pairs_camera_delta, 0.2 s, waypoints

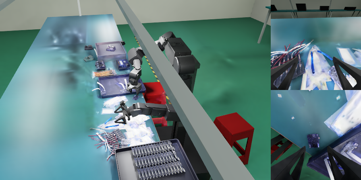R -8 24 1725, 0 82 58, -86 -29 41, 60. L -134 186 1442, -93 35 12, -10 -56 82, 100. Camera 1048, 0 -83 -56

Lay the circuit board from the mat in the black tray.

R: position x=+6 y=+13 z=+4 rotation rx=-0.5 ry=-1.9 rz=-1.3 grip=-1 | L: position x=-1 y=-1 z=-2 grip=-1
